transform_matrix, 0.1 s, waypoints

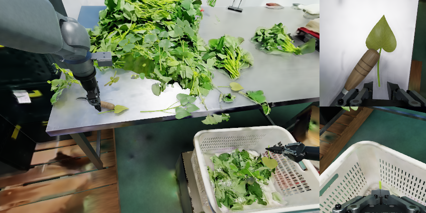R 344 -488 -51, 46 47 -76, 60 -79 -13, 1. L 511 228 40, 0 -2 -100, -98 -21 0, 24. Camera 105 41 556, 62 -10 -78, -7 -100 7
right matrix: 0.657 0.601 0.455 0.344 0.396 -0.789 0.470 -0.488 0.641 -0.129 -0.756 -0.051; gripper: 0.001
left matrix: 0.207 -0.978 0.002 0.511 -0.978 -0.207 -0.021 0.228 0.021 0.003 -1.000 0.040; gripper: 0.024

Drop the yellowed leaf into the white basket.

right matrix: 0.659 0.599 0.455 0.336 0.400 -0.792 0.462 -0.509 0.637 -0.123 -0.761 -0.064
left matrix: 0.216 -0.976 0.007 0.511 -0.976 -0.216 -0.024 0.228 0.025 -0.001 -1.000 0.040; gripper: 0.025
